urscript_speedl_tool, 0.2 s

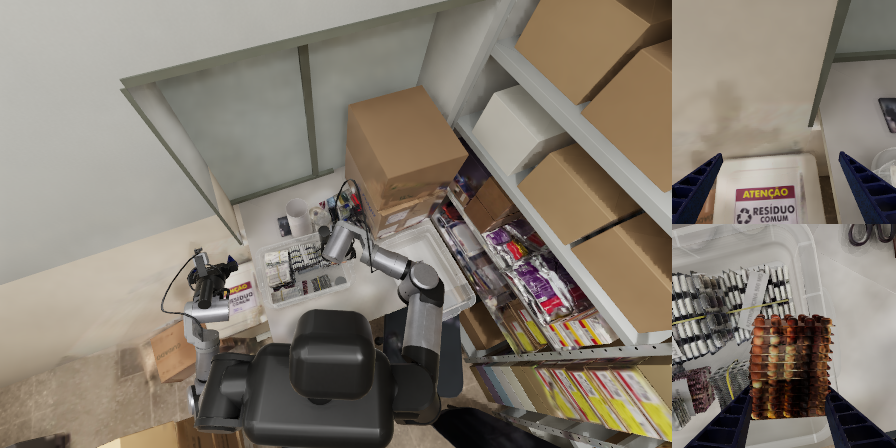R 13 1118 387, -2 98 20, 100 0 10, 58. L -449 1065 362, -27 55 79, 95 1 31, 103. Camera 1277, 0 90 43, 100 0 0

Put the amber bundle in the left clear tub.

speedl(in_tool([0.018, -0.047, 0.016, 0.01, 0.03, -0.08]), a=5) # right
rq_move(152) # right
speedl(in_tool([0.000, 0.000, 0.000, 0.00, 0.00, 0.00]), a=5) # left
rq_move(0) # left
